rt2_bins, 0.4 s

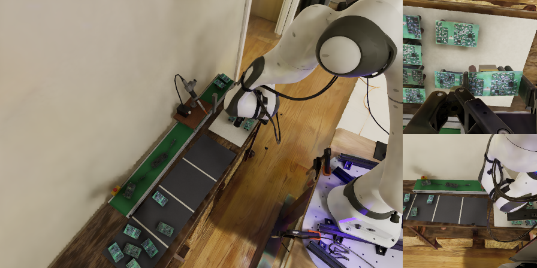R 486 -181 90, 16 -1 -99, -5 100 -1, 61. Camera 311 430 993, 27 -43 -86, -85 -53 0

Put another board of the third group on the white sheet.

0 127 101 116 128 129 118 194
